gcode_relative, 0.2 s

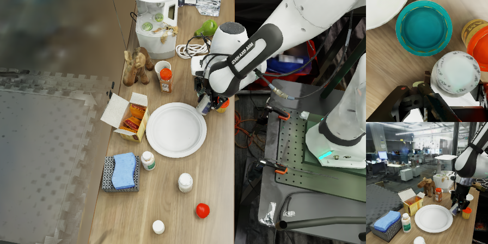R 452 -11 43, 11 18 -98, -85 53 0, 46. Camera 387 543 1000, 12 -43 -89, -97 -26 0

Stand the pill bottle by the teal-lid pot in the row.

G91 G1 X-1.2 Y1.0 Z17.8 A-0.6 B0.2 C-0.1 S5.4
